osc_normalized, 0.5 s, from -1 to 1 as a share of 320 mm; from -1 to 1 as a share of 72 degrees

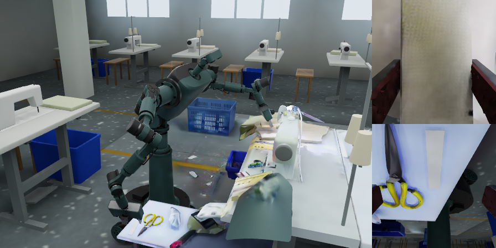R 263 -591 -189, -13 46 -88, -96 -28 0, 86. L 671 346 88, 34 32 -88, 55 -83 -9, 48. Base. Head 5 60. Camera 1149 -1645 806, -45 82 -34, 88 48 0

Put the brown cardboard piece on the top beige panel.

[-0.001, -0.001, 0.000, -0.001, 0.001, -0.001, -0.99, -0.031, 0.217, 0.012, -0.054, -0.047, 0.082, 0.17, 0.000, 0.000, 0.002, 0.000, 0.000]
